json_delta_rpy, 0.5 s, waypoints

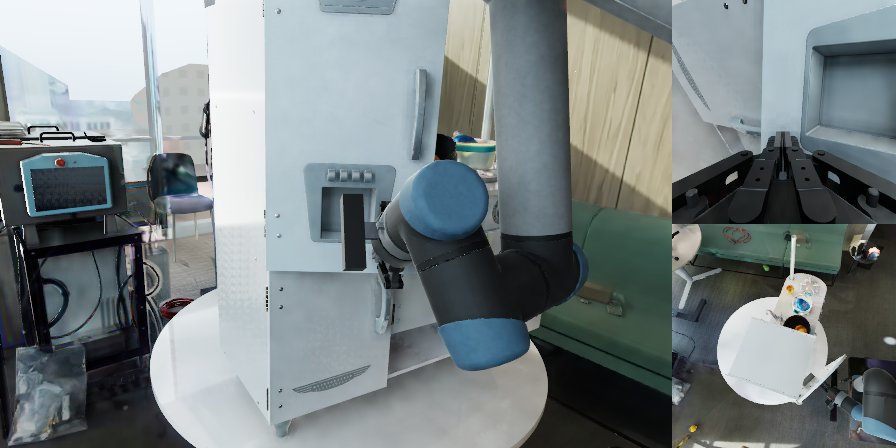R 525 -94 402, 61 -61 -50, 36 -35 87, 1. Camera 175 471 638, 59 -76 -28, -78 -62 3

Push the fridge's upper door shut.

{"arm": {"position": {"x": 11.3, "y": -40.2, "z": -0.1}, "rotation": {"roll": 0.1, "pitch": 0.0, "yaw": 7.6}, "grip": 0.00}}
